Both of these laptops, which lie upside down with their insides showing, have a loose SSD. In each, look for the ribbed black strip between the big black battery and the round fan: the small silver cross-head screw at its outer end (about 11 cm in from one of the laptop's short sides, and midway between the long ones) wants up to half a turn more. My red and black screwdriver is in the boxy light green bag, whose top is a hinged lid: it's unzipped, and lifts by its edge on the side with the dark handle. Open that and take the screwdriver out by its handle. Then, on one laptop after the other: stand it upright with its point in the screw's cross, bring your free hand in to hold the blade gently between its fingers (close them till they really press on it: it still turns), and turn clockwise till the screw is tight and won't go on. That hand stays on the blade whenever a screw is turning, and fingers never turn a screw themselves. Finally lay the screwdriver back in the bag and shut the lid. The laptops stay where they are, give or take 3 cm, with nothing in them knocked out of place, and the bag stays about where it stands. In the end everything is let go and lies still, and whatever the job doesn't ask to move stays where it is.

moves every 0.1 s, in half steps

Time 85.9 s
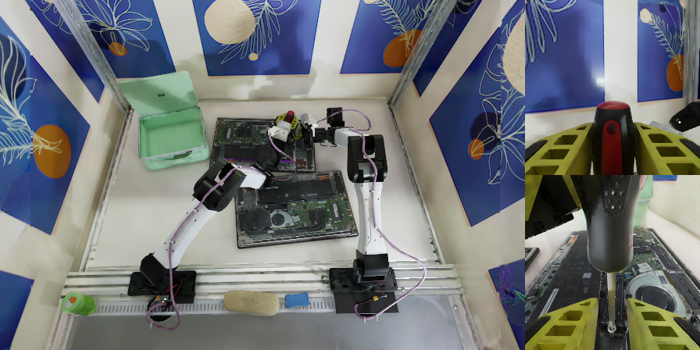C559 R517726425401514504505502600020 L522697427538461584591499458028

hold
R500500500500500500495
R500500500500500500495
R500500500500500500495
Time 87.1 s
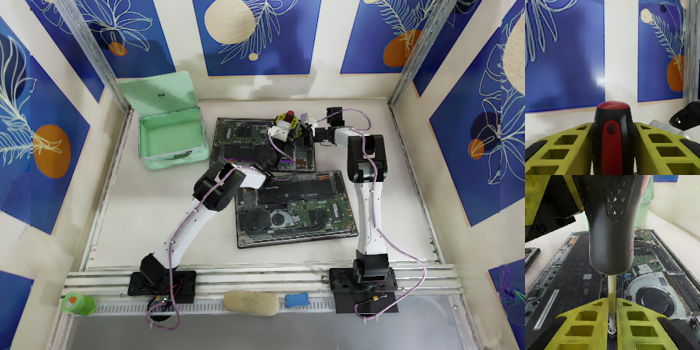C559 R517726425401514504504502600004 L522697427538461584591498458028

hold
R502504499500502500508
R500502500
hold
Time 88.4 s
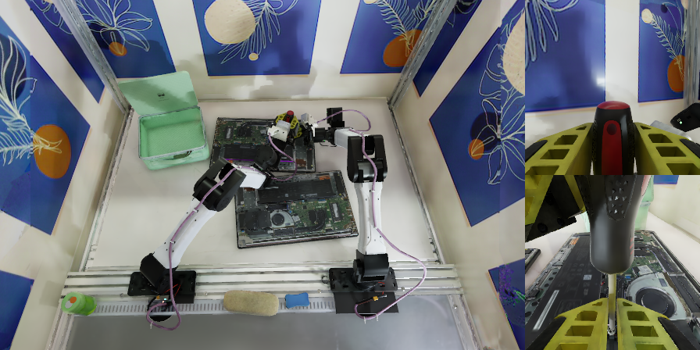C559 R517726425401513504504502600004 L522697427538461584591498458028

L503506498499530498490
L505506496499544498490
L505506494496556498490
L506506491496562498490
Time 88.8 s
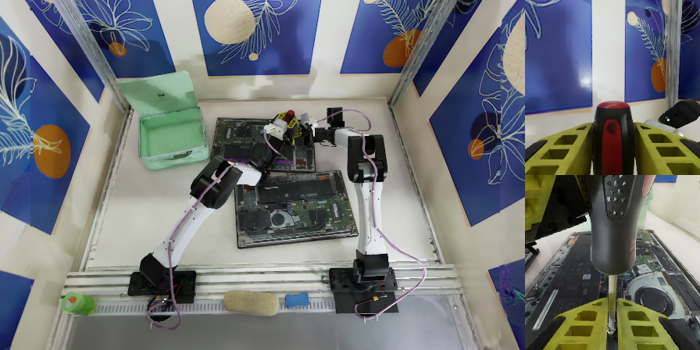C559 R517726426401514505505502600005 L522697427551460576582497443028

L505506489494564499490
L505506489494566499490
L503506490494564499490
L503504490494564499490
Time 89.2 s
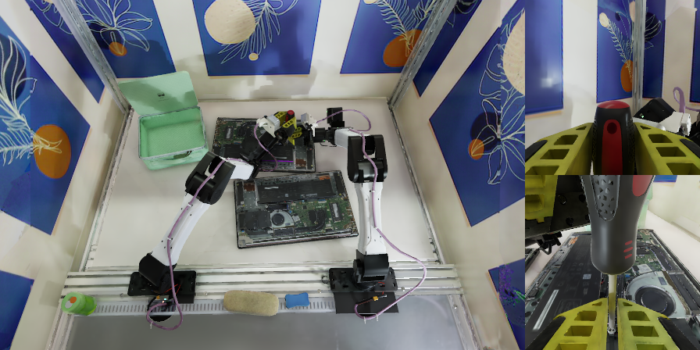C559 R517726425401514505505502600005 L523697427569460560565496424028

L503504490496564501490
L505504489496562501490
L503504490494556502490
L501504492494550502490
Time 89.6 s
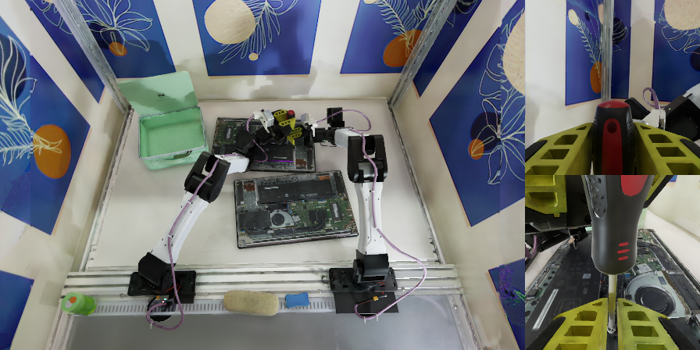C559 R517726425401514505505502600005 L523697426584458535536495407028

L500504493492534503490
L499504496494520505490
L498506497494510505490
L497504500494508505490
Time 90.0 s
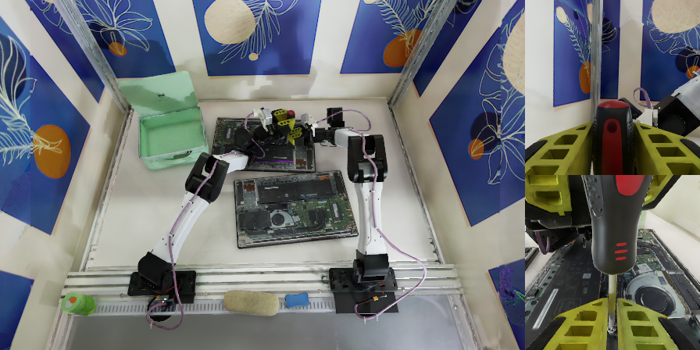C559 R517726425401514505505502600004 L523697426586458528529496404028

L497504500492508503490
L497504500492508503490
L497504500492508503490
L497504500494506502490
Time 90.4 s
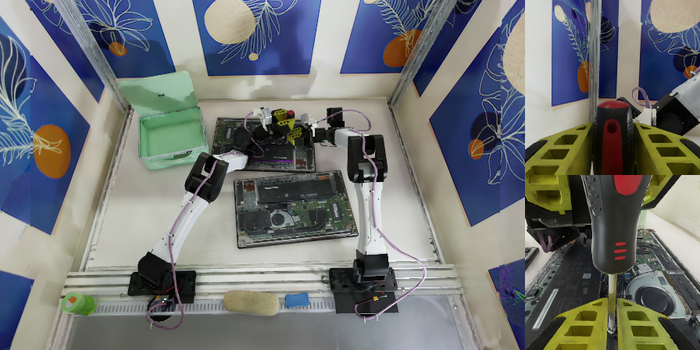C559 R517726425401514505505502600004 L523697425587458527527495404028

L500504500494504502490
L500504500494504502490
L500504500
L501504502
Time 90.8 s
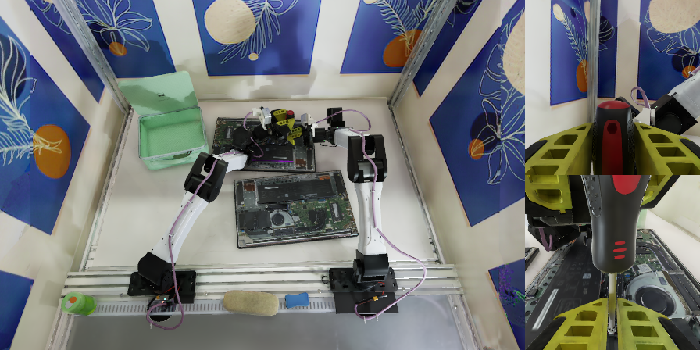C559 R517726425401514505505502600004 L522697425587459526526495404028

L503504500
L501504502
R501502502 L501504502496500501514
R503506500 L501504502496500501514
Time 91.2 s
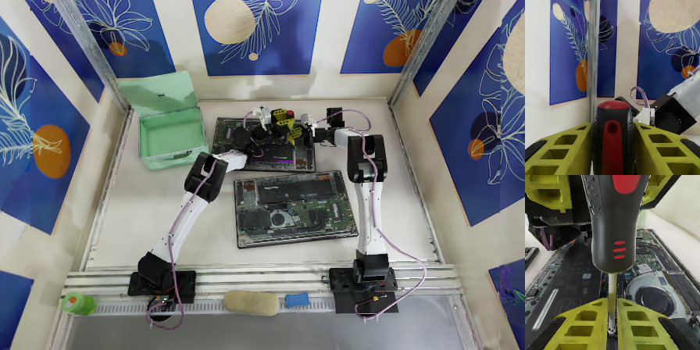C559 R517726425401514505505502600004 L523699426588461526525492403034

R503506500 L503500498497498500513
R501506502 L501480492510492493500
R503506500 L499462491515486497517
R503506500 L499450491516480501517
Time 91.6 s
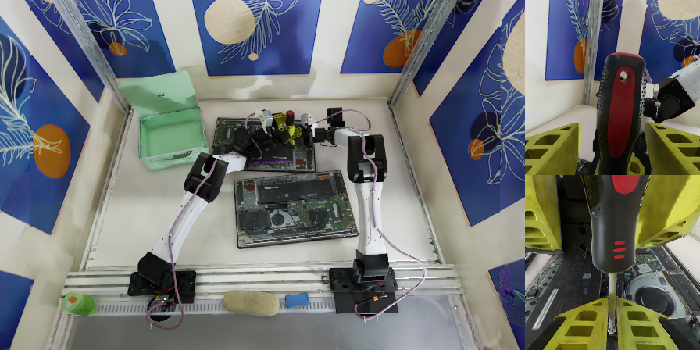C559 R517726425401514505505501600004 L523708426591470528524483404053

R501506502 L498438494516476505509
R501506502 L498404497524472505500
R501506502 L495380504525466511500
R501504502 L499362506527460517500
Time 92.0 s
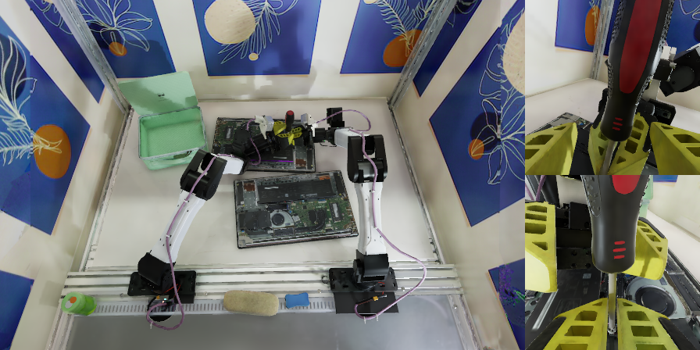C559 R517726425401514505505501600004 L521715425592486537533475409057

R501504502 L504356505534466510500
R501504502 L506362505535466514500
R501504502 L505384506528462522500
R501504502 L500404507520458530500
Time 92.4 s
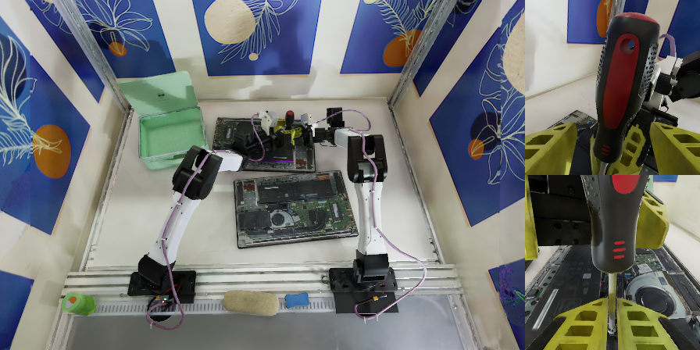C559 R517726425401514505505501600004 L522711424589500547546478414057

R501504502 L500394510519456533500
R501504502 L499386513520456535500
R501504502 L497388512519456536500
R501504502 L492396513517450530500
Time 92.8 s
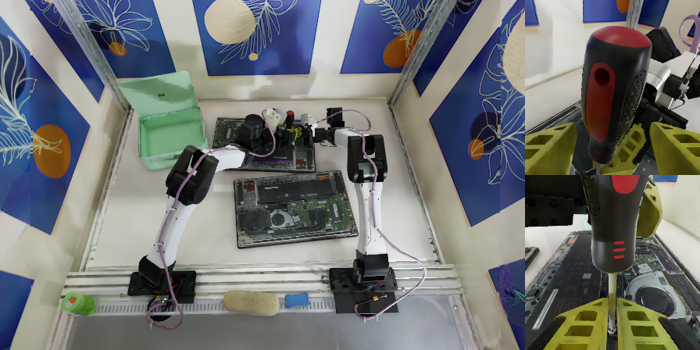C559 R517726425401514505505501600004 L523710424578522558562483423057

R500504500 L491400514518446524500
L491396519519442519500
L491384521522440516500
R500504500 L490364527525438511500
